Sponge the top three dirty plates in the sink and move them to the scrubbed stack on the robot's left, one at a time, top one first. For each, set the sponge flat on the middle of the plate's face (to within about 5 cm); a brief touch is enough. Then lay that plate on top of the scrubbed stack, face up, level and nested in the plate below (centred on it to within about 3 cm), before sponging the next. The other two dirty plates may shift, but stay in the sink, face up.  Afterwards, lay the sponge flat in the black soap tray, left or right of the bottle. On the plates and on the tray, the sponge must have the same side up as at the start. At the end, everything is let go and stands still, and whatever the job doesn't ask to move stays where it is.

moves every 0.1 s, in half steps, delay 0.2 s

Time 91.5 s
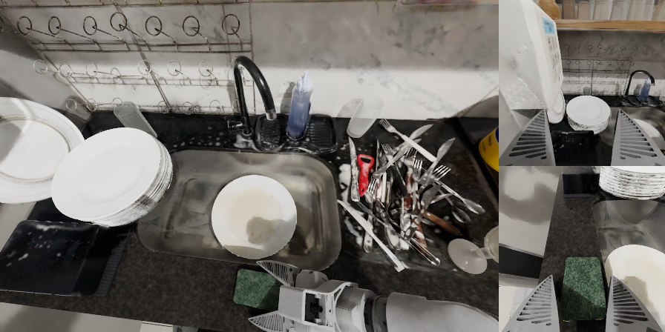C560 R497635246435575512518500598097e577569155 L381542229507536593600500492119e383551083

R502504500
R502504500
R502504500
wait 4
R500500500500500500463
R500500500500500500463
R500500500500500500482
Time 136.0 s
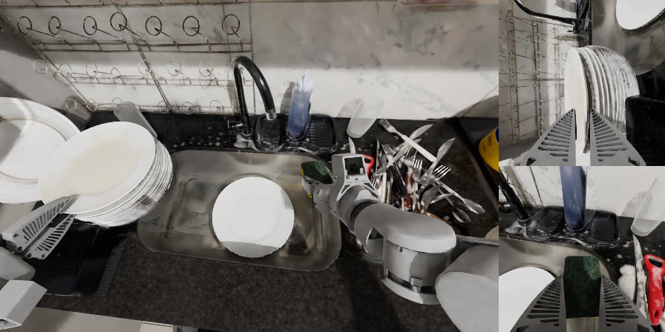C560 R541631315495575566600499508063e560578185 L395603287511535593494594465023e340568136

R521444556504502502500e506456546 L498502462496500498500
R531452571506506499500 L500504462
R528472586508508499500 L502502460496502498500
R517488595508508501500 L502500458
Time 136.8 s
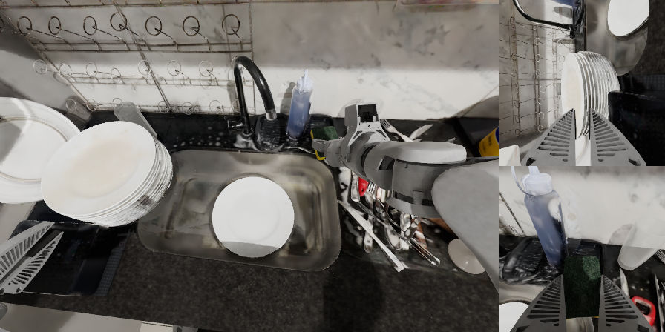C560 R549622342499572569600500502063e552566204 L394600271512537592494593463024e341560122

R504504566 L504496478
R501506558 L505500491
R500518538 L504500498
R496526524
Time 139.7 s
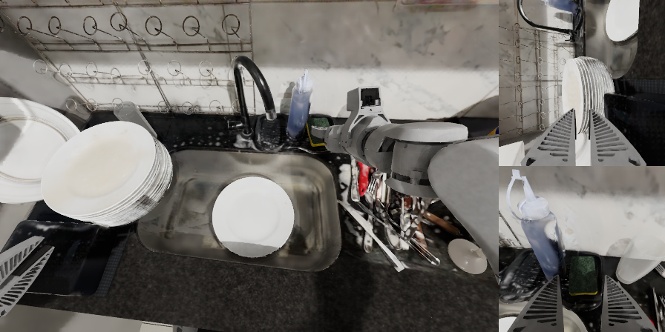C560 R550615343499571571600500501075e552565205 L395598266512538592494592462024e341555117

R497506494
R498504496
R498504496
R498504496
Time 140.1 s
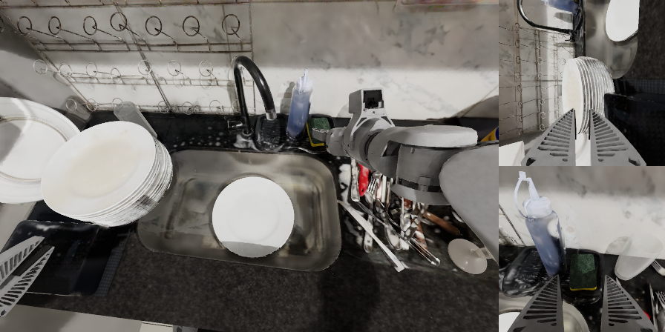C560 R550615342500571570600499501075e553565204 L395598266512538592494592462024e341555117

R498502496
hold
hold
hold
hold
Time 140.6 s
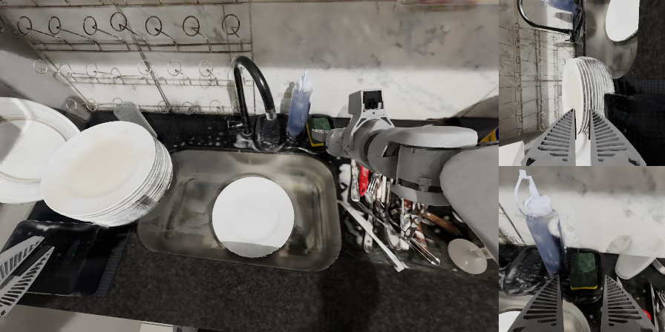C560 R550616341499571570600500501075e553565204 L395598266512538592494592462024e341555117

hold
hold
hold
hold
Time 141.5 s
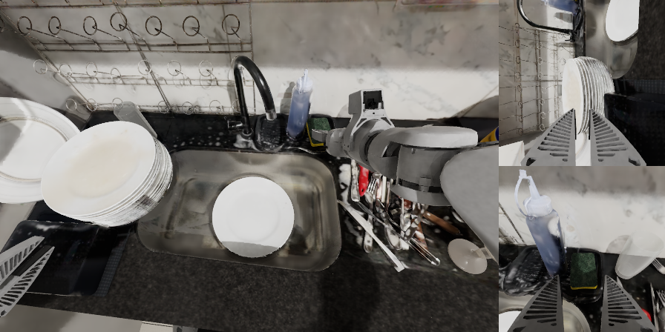C560 R550616341499571570600500501075e553566204 L395598266512538592494592462024e341555117

done
